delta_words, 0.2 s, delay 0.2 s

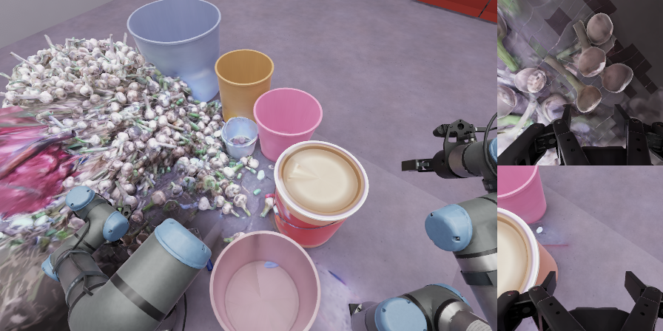R 493 647 442, 2 87 50, 100 -1 -2, 87. L -505 995 371, 0 100 0, 14 0 -99, 58. Camera 1083, -1 82 57, 100 1 0

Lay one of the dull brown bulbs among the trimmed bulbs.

L left 7 down 14 near 1 cw 5 close 1
